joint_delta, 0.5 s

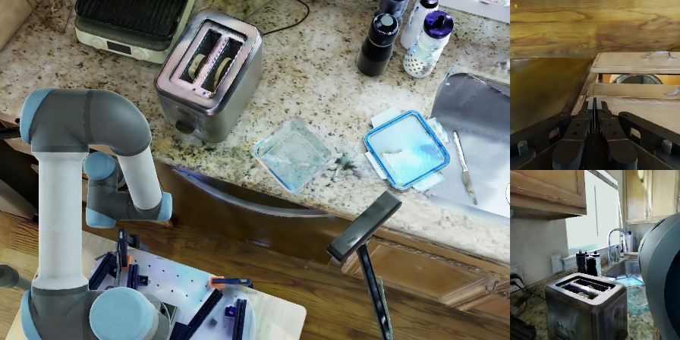R joints -163 -22 124 -199 -98 196, 390 224 -275, 15 -10 -98, 0 100 -10, 1. Camera -42 -302 1508, 32 10 -94, 31 -95 0

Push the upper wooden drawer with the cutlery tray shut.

R501513490467488494499
